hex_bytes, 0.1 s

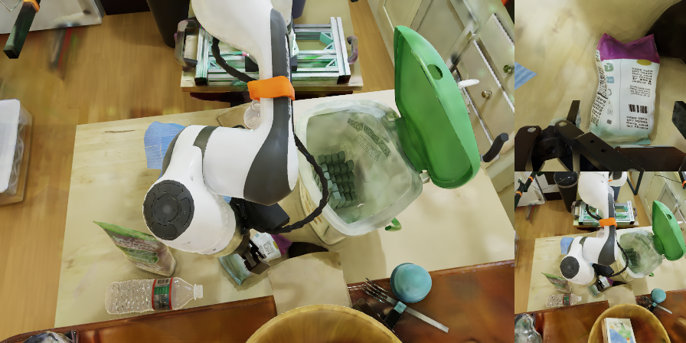R -21 729 209, 26 95 16, 57 -1 -82, 84. Camera 822, -1 89 45, 100 1 0

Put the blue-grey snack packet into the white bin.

7F780B81B7F8805813005
